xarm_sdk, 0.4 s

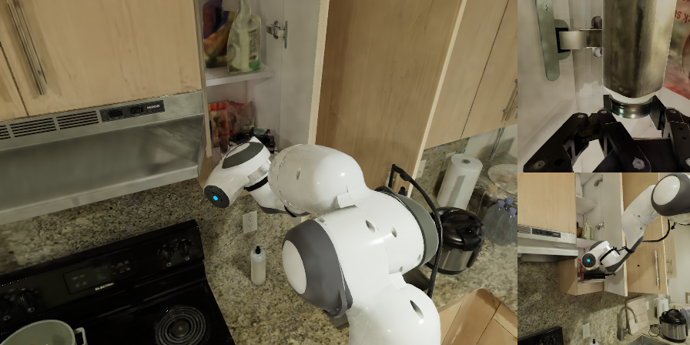R 747 -163 787, 73 -68 1, 69 73 0, 45. Camera -134 267 1282, 75 -36 -55, -44 -90 0
arm.set_servo_cartesian([746.8, -162.9, 787.0, -4.5, 89.5, -47.7])
arm.set_gripper_position(432)

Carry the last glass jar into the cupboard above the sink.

arm.set_servo_cartesian([745.5, -163.9, 789.7, -28.7, 89.5, -71.5])
arm.set_gripper_position(40)
